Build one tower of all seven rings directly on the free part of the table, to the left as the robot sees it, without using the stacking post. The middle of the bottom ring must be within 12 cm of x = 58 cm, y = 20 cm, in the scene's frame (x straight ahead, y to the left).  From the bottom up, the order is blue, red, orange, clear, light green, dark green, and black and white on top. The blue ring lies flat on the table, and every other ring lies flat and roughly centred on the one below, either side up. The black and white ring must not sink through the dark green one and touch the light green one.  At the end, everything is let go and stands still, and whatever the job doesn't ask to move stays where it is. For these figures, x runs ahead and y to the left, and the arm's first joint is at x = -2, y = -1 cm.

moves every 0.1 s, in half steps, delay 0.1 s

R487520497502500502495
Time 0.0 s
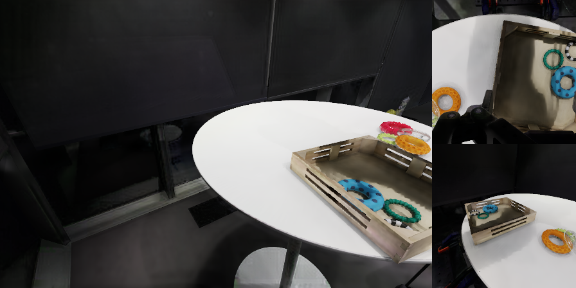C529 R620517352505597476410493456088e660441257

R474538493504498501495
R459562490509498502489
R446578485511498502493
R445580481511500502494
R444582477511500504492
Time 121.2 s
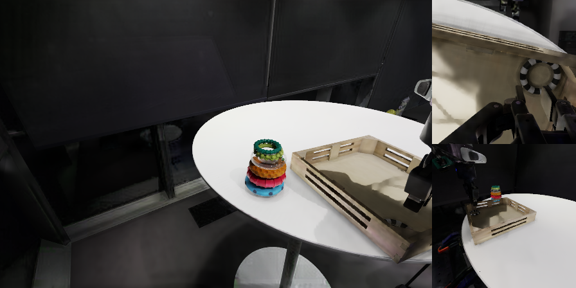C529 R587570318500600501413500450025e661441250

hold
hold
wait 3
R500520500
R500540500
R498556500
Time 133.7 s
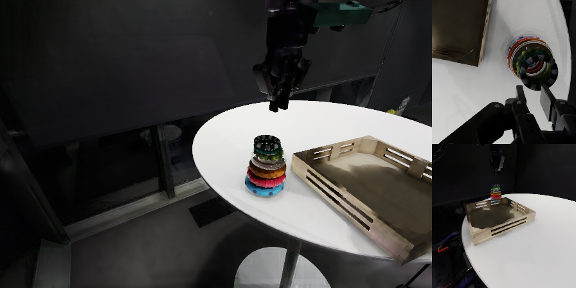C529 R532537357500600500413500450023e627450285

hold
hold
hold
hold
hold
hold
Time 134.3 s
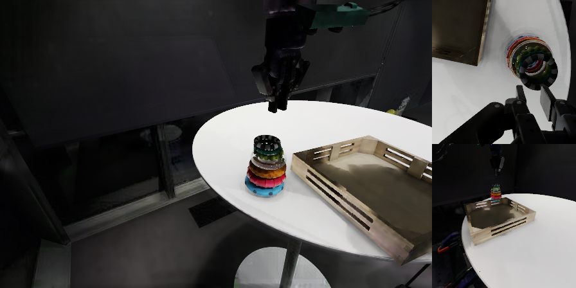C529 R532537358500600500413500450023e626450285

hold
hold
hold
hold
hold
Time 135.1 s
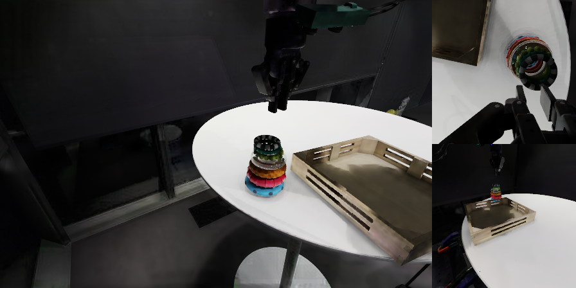C529 R532537357500600500414500450023e626450285

done
